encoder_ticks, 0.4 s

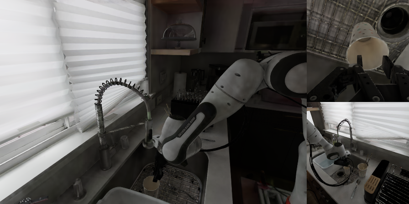R joints -3 16 5 -136 24 166 -47, 563 18 -57, 24 13 -96, -42 91 1, 34. Camera 329 527 558, 40 -84 -36, -90 -43 0
2017,2227,2104,503,2327,3941,1515,34

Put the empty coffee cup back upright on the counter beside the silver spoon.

2028,2267,2099,540,2319,3949,1530,34
